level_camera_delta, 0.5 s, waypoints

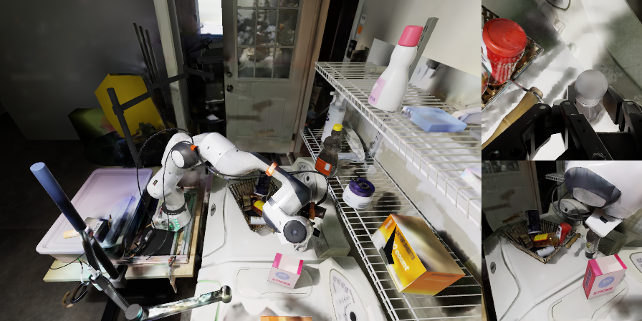R 276 825 578, 34 74 58, 86 -1 -50, 30. Camera 1004, 0 63 78, 100 0 0

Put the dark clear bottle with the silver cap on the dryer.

R496508501498499501471
